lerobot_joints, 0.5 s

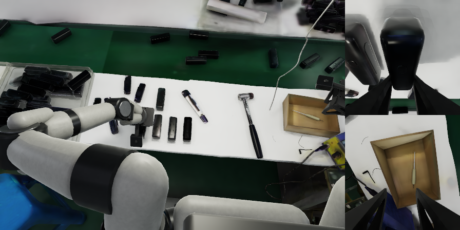R joints -45 72 -50 -90 10 18 -62, 449 -392 155, 8 19 -98, 95 -33 1, 45. L joints -48 62 -78 -99 -82 -21 -30, 393 254 39, 34 0 -94, -2 100 -1, 31. Camera 5 99 878, 44 5 -90, 10 -99 0
{"right_j1.pos": -44.6, "right_j2.pos": 72.4, "right_j3.pos": -49.5, "right_j4.pos": -89.8, "right_j5.pos": 9.8, "right_j6.pos": 17.6, "right_j7.pos": -62.3, "right_grip.pos": 49, "left_j1.pos": -48.4, "left_j2.pos": 62.0, "left_j3.pos": -78.4, "left_j4.pos": -99.2, "left_j5.pos": -81.5, "left_j6.pos": -21.5, "left_j7.pos": -29.8, "left_grip.pos": 35}

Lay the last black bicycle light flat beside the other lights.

{"right_j1.pos": -44.6, "right_j2.pos": 72.4, "right_j3.pos": -49.5, "right_j4.pos": -89.8, "right_j5.pos": 9.8, "right_j6.pos": 17.6, "right_j7.pos": -62.3, "right_grip.pos": 50, "left_j1.pos": -46.5, "left_j2.pos": 60.4, "left_j3.pos": -77.9, "left_j4.pos": -97.0, "left_j5.pos": -83.3, "left_j6.pos": -19.4, "left_j7.pos": -29.7, "left_grip.pos": 20}
